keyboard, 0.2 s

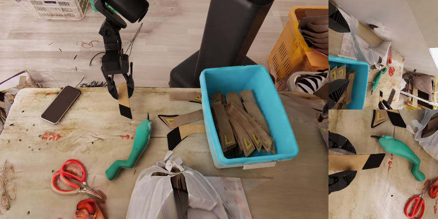R -147 653 390, 6 89 -45, -99 0 -13, 37. L 335 404 138, -78 57 -26, -30 2 95, 94. Camera 723, 0 89 45, 100 0 0

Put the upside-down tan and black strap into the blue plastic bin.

R> d3 r1 s1 x13
